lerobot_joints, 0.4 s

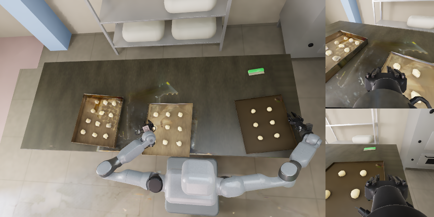R joints 46 10 -112 40 95 -2 -50, 560 -757 72, 82 13 -55, 15 -99 -2, 34. L joints 133 9 -94 -129 -127 9 -71, 477 365 112, 67 28 -69, 38 -92 0, 24. Camera 5 -21 1725, 33 15 -93, 5 -99 -14
{"right_j1.pos": 45.9, "right_j2.pos": 9.9, "right_j3.pos": -112.5, "right_j4.pos": 39.9, "right_j5.pos": 94.7, "right_j6.pos": -1.7, "right_j7.pos": -49.9, "right_grip.pos": 37, "left_j1.pos": 133.1, "left_j2.pos": 8.8, "left_j3.pos": -94.2, "left_j4.pos": -129.1, "left_j5.pos": -126.6, "left_j6.pos": 9.3, "left_j7.pos": -71.2, "left_grip.pos": 27}

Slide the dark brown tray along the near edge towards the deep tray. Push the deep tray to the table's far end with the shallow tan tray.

{"right_j1.pos": 36.4, "right_j2.pos": 14.7, "right_j3.pos": -112.2, "right_j4.pos": 33.9, "right_j5.pos": 101.9, "right_j6.pos": 0.9, "right_j7.pos": -50.8, "right_grip.pos": 33, "left_j1.pos": 135.7, "left_j2.pos": 26.1, "left_j3.pos": -95.2, "left_j4.pos": -130.2, "left_j5.pos": -129.5, "left_j6.pos": 2.8, "left_j7.pos": -72.9, "left_grip.pos": 33}
